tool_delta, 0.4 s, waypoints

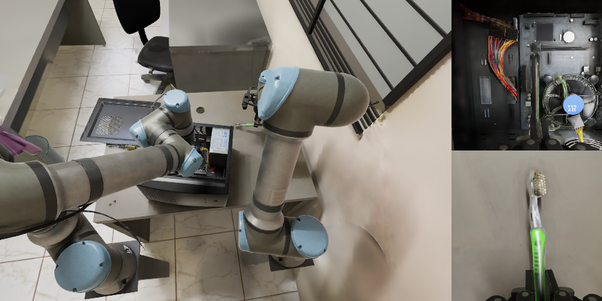R 220 909 687, 0 100 0, 27 0 96, 14. L -109 795 439, 0 100 0, 8 0 100, 3. Camera 980, 6 87 50, 100 -6 0

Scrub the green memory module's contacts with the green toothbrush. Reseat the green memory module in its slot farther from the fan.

R500499507501501499486 L501501594500500500498
